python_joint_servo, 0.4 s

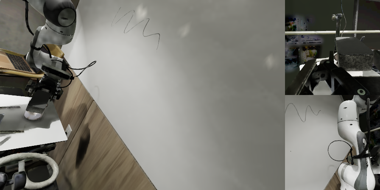R joints 26 55 13 -100 -39 58 -10, 339 73 139, -38 -92 10, -92 38 4, 67. Camera 151 -461 509, 84 49 -25, 54 -65 54
arm.servo_j([0.449, 0.958, 0.234, -1.747, -0.679, 1.009, -0.167])
arm.gripper.move(0.067)

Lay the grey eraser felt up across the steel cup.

arm.servo_j([0.460, 0.961, 0.243, -1.710, -0.674, 0.984, -0.180])
arm.gripper.move(0.081)
